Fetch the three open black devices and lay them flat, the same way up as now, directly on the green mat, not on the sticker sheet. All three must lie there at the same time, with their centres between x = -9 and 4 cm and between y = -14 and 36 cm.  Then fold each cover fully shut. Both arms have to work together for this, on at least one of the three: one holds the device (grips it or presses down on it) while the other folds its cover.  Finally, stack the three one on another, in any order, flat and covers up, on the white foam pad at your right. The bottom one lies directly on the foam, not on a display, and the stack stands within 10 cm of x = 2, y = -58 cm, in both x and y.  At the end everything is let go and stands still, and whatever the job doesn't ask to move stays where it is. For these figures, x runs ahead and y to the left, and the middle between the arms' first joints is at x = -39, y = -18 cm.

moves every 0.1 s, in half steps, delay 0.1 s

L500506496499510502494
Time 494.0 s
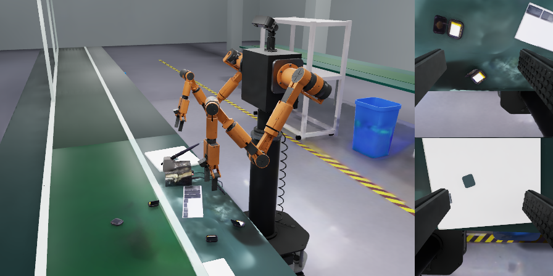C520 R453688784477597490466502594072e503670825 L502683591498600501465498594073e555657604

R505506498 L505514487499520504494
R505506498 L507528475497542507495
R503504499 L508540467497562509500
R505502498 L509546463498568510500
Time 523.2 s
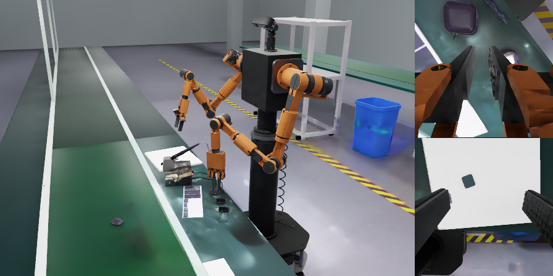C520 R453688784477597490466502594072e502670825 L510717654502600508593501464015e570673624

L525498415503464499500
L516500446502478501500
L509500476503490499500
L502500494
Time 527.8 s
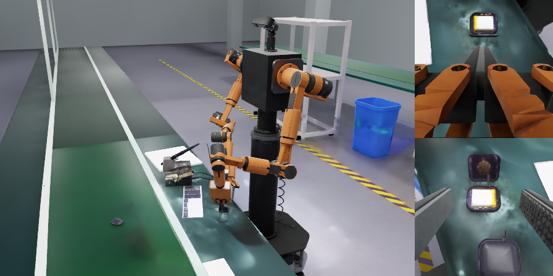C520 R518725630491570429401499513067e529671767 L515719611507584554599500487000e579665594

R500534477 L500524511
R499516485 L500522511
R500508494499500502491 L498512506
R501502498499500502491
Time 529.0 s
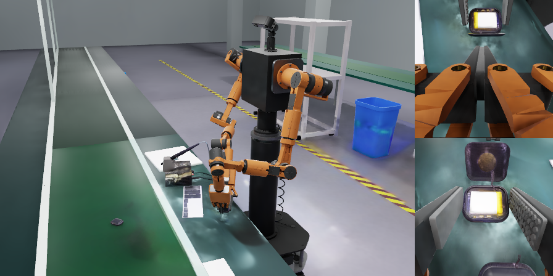C520 R518730626491570429401499512049e530669763 L515723613507584554599500487000e579667596

L505498527
L505496534
L506496536
L507502539
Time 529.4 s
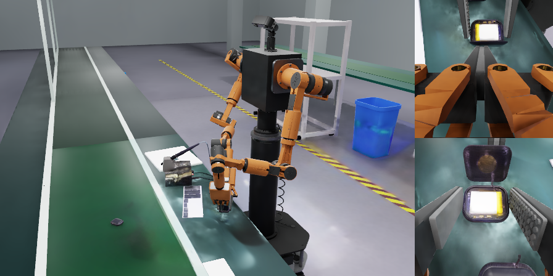C520 R518730626491570429401499512049e530669763 L515722618506584554599501487000e580668599

L506506541
L507510539
L506516536
L505516526
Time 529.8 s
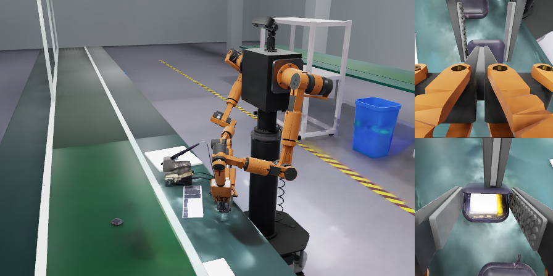C520 R518730626491570429401499512049e530669763 L517724627507584554599500486000e582671604

L503512514
L502510507
L499510502
L500504500
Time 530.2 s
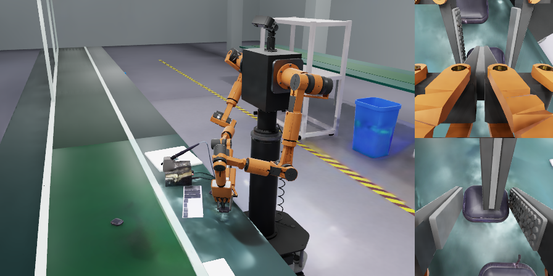C520 R518730626491570429401499512049e530669763 L517726630507584554599500487000e583672606

hold
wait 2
L498488493
L498474489
R500484504 L496446471
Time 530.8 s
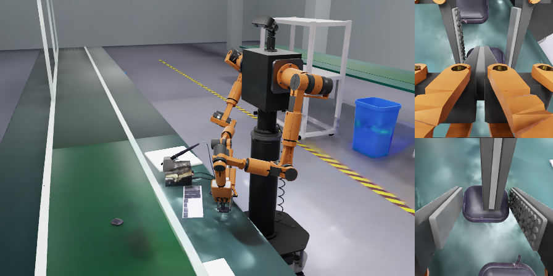C520 R518730626491570429401499512049e530669764 L518725630508583555599500486000e582671604

R501466509 L493424455
R484438530 L491422433500502500540
R469414548 L490426413500502500540
R448416566 L490432413499500502540
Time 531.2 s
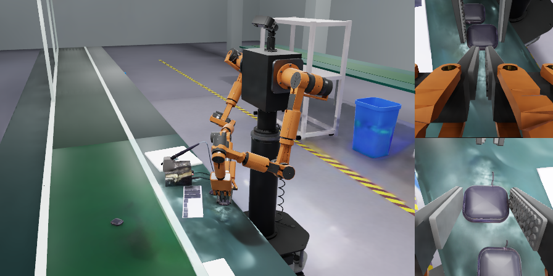C520 R517720631491570429401499511049e528670767 L516711618508583555599500486017e578667598

R433420577 L488438417497498501540
R425422581 L493458444498500499526
R426420579e427496547 L495474466500500500514
R428420580e426490545 L497486484
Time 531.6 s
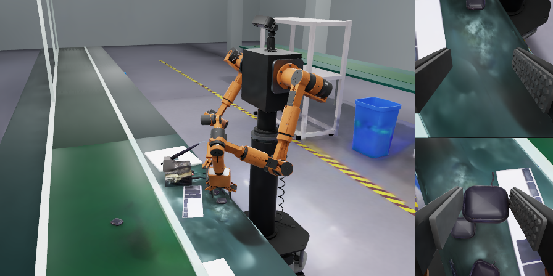C520 R503702647491570430401499511049e517672777 L514699603507584554599500487064e573659588

R425420581 L499496497
R424422583500504500490
R426428585
R428434591
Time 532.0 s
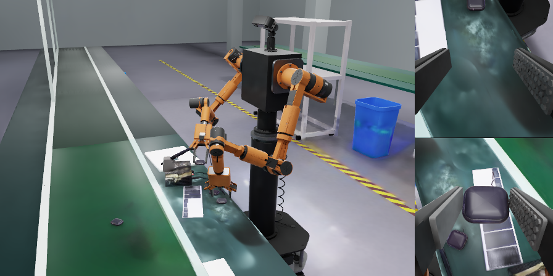C520 R488685665490570430401499513049e503669787 L514699602507584554599500486065e572658587

R426438596
R428448601
R428456608
R430470613
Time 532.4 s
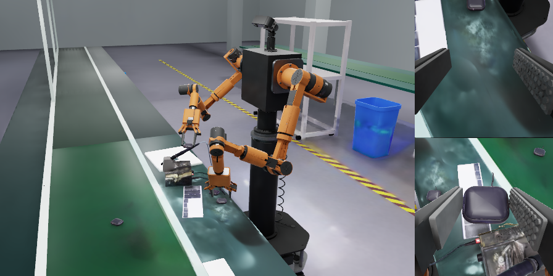C520 R472672686490570430401499513049e492665801 L514699602507584554599500487065e572658587

R433482618501504498490
R439502623e509500597
R448516624e526504603
R456534624
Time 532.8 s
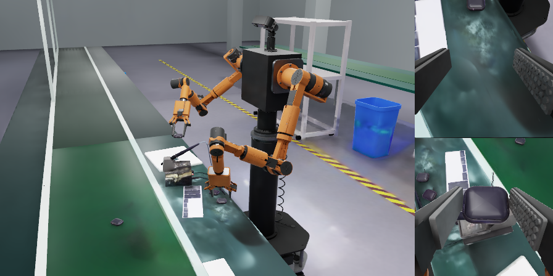C520 R459670711490571430401499513049e490664821 L514699602507584554599500487065e572658587

R461544622500504500490
R467556622
R475564619
R483570615
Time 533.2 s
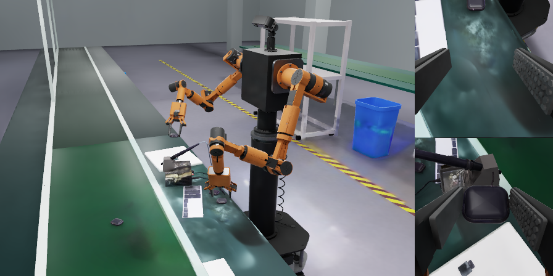C520 R452679737489571430401498514049e501663844 L514699602507584554599500486065e572658587

R486576612
R489582609501504496490
R493586611501504496490e573490555
R494582607e568492542
